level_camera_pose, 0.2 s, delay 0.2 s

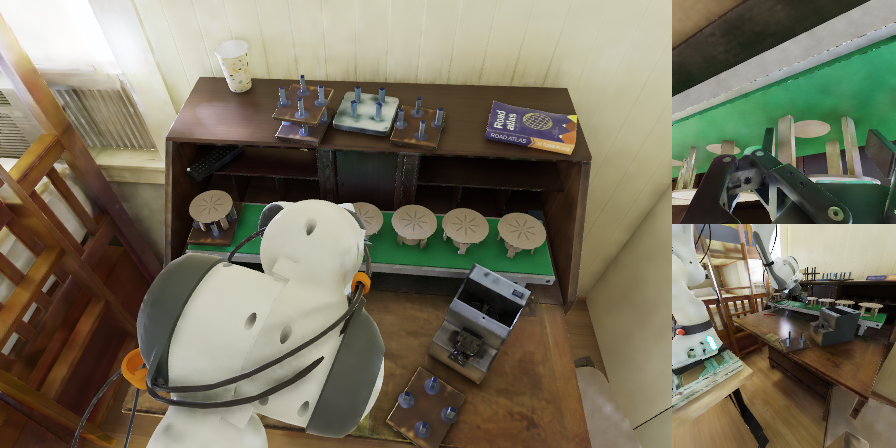R 5 834 649, 40 76 50, -78 -1 63, 80. Camera 947, -3 77 63, 100 4 0
R501709412540576550422499563080

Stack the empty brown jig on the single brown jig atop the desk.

R495703398545576547428500569080
